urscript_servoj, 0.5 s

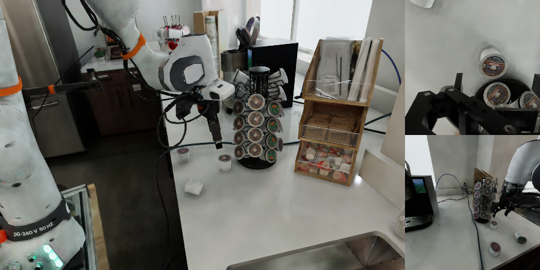R joints 10 8 1 -139 -11 155 41, 518 93 123, 14 -4 -99, 36 93 1, 84. Camera 181 -559 551, 35 80 -48, 90 -44 -8
servoj([0.1733, 0.1381, 0.0100, -2.4291, -0.1938, 2.7099, 0.7184])
rq_move(13)

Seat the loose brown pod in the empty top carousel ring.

servoj([0.1827, 0.1816, -0.0080, -2.4403, -0.2621, 2.7772, 0.7526])
